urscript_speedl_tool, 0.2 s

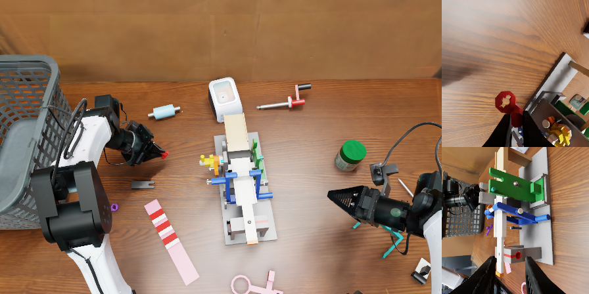R 252 666 233, -76 46 46, 54 84 3, 27. L -186 778 410, 57 81 15, 59 -53 61, 10. Camera 866, -1 88 48, 100 1 0

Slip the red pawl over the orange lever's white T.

speedl(in_tool([0.000, 0.000, 0.000, 0.00, 0.00, 0.00]), a=5) # right
rq_move(185) # right
speedl(in_tool([-0.089, 0.005, 0.012, -0.24, -0.27, -0.62]), a=5) # left
rq_move(255) # left
